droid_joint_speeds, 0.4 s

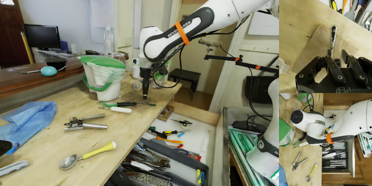R joints 17 18 -32 -112 12 126 -31, 586 -131 59, -2 1 -100, -18 98 1, 35. Camera 470 524 410, 20 -87 -45, -97 -25 5

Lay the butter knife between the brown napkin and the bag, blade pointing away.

[-0.01, 0.00, 0.00, 0.01, 0.01, -0.01, 0.00, 0.61]
